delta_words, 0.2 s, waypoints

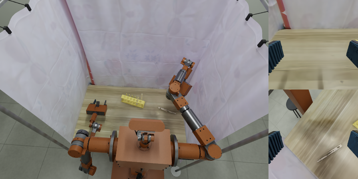R 312 1047 612, -41 76 -50, -55 23 80, 88. L -303 1236 676, 7 40 91, 100 1 -8, 88. Camera 1368, 1 84 55, 100 -1 0

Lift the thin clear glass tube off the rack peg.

R left 41 down 30 away 28 tipaway 9 cw 7 tipleft 11 L right 0
